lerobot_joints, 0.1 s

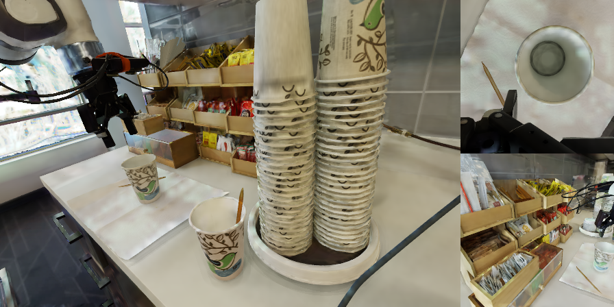R joints -8 -27 18 -146 -2 124 -110, 412 43 175, 8 -14 -99, -86 -51 0, 88. Camera 203 -516 329, 66 64 -39, 65 -75 -12
{"j1.pos": -7.8, "j2.pos": -27.2, "j3.pos": 17.8, "j4.pos": -146.4, "j5.pos": -2.3, "j6.pos": 124.3, "j7.pos": -110.2, "grip.pos": 100}

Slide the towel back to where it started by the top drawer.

{"j1.pos": -7.8, "j2.pos": -27.6, "j3.pos": 17.8, "j4.pos": -146.9, "j5.pos": -2.3, "j6.pos": 124.5, "j7.pos": -110.0, "grip.pos": 100}
